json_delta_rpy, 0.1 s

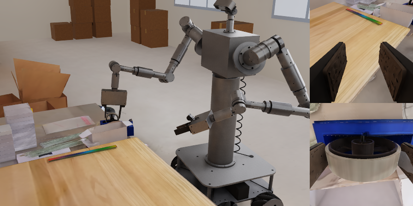R 571 -256 132, 12 -1 -99, -98 15 -12, 77. L 389 319 255, 72 -52 -46, -62 -79 -7, 35. Camera 980 1615 908, -32 -88 -34, -94 34 0

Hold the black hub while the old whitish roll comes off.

{"right": {"position": {"x": 0.5, "y": 0.4, "z": 5.4}, "grip": 0.86}, "left": {"grip": 0.43}}
